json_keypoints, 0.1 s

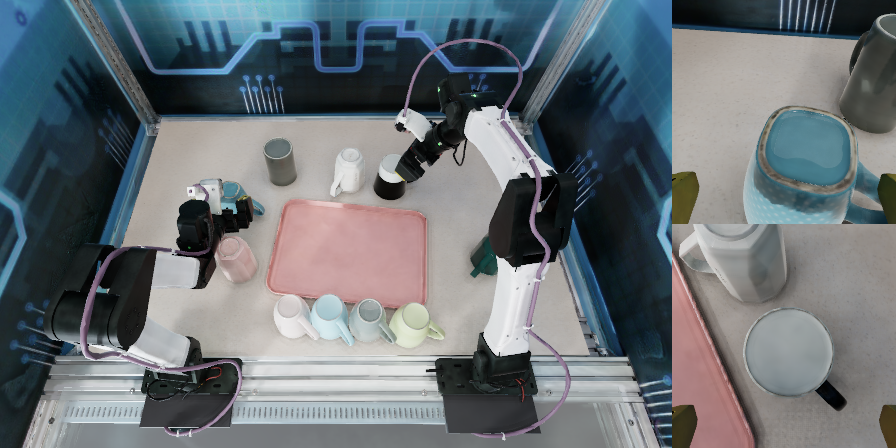R 471 -173 149, 26 42 -87, 84 -54 -1, 93. L 387 277 93, 93 -2 -38, 1 -100 7, 93. Camera -115 0 850, 50 1 -87, 0 -100 -1
{"right": {"points": [440.5, -223.3, 253.9, 423.8, -142.6, 150.0, 518.8, -203.8, 148.7]}, "left": {"points": [276.1, 279.2, 138.7, 387.7, 220.8, 97.0, 386.7, 333.6, 89.5]}}

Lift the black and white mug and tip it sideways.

{"right": {"points": [445.1, -214.6, 225.6, 429.4, -134.0, 121.5, 524.1, -195.7, 120.7]}, "left": {"points": [276.1, 279.2, 138.7, 387.7, 220.8, 97.1, 386.7, 333.6, 89.6]}}
